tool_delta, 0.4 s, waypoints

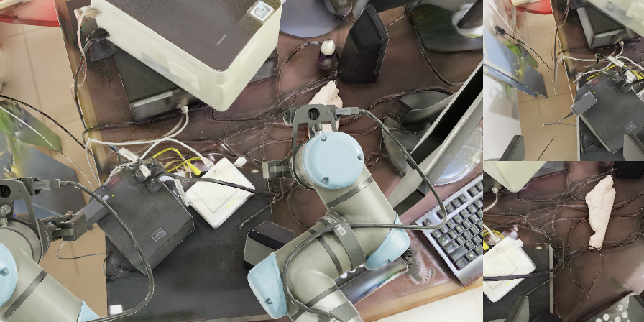R 110 1133 400, -3 95 32, 100 0 8, 88. L -310 1033 277, -5 88 47, 99 0 11, 88. Camera 1461, 0 94 34, 100 0 0

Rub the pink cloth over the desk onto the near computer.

R555557658500471510500
